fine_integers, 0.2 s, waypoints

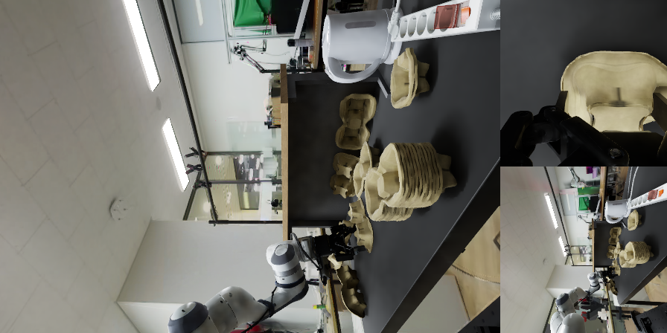R 568 321 23, 3 -32 -95, 99 16 -3, 82. Camera -30 -588 298, 73 68 11, 7 9 -99
56809,32119,2348,18655,22097,-3344,8173

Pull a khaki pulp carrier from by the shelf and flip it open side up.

57456,31324,2743,18264,22067,-3141,8176
